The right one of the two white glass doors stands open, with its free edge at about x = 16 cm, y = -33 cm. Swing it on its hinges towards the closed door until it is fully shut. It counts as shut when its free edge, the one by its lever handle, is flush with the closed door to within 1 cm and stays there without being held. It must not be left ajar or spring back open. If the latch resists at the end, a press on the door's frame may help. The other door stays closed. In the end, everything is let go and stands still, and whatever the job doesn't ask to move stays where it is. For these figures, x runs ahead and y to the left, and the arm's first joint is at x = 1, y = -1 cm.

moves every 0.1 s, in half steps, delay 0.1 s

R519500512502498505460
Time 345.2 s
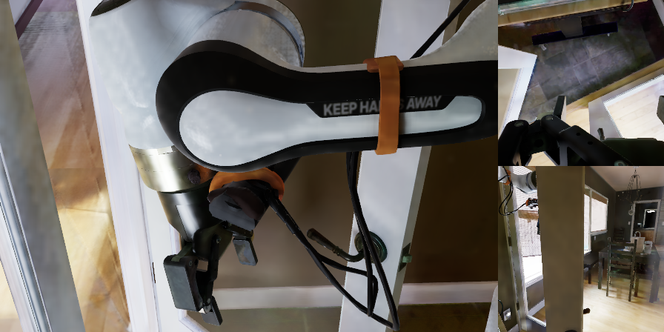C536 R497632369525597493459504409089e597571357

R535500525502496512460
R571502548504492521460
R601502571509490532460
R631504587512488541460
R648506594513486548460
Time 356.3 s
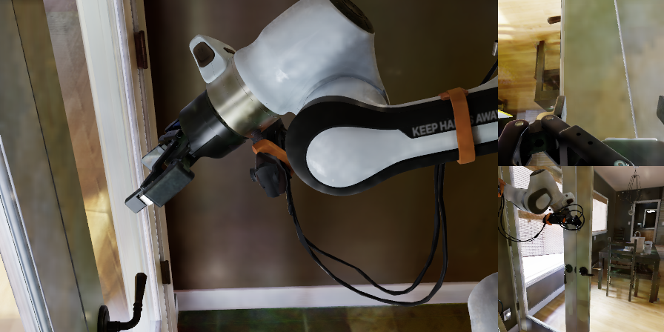C536 R463623406428569503493497400088e623580375

R531536514506504490500
R529528514505504493500
R520518508
R513508501
R505500498
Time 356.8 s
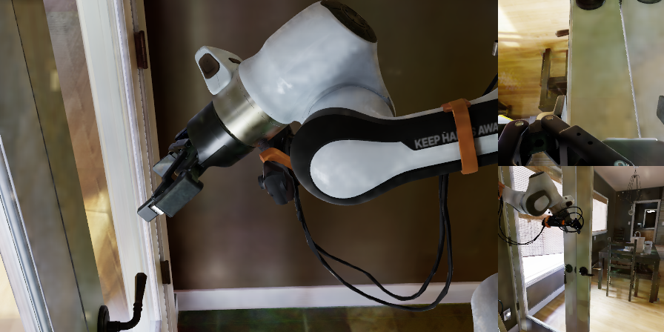C536 R467627408431572506491500400088e623580373

hold
hold
hold
hold
hold
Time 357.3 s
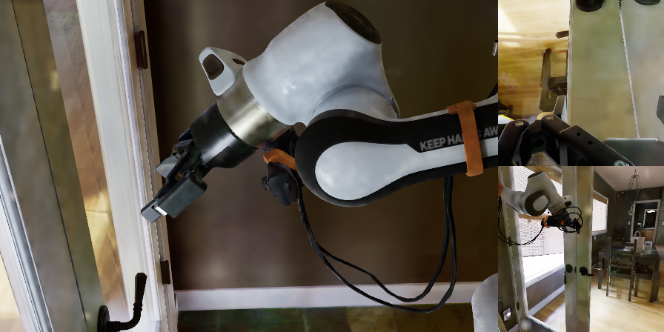C536 R467627408431572506491500400088e625581373

hold
hold
hold
hold
hold
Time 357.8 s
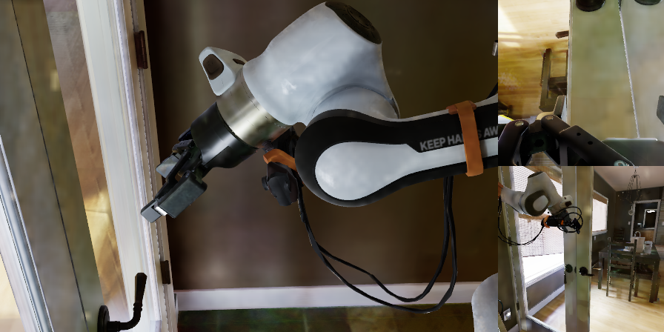C536 R467627408431572506491500400088e625581373

hold
hold
hold
hold
hold
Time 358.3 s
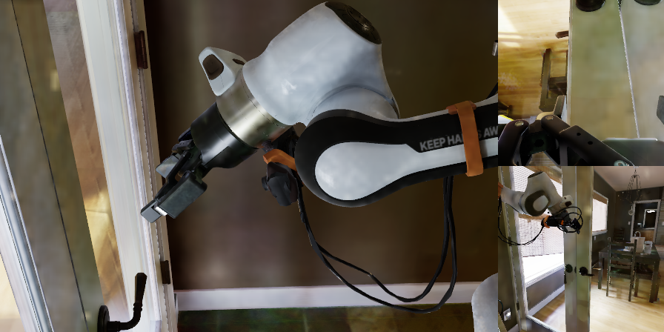C536 R467627408431572506491500400088e625581373

done
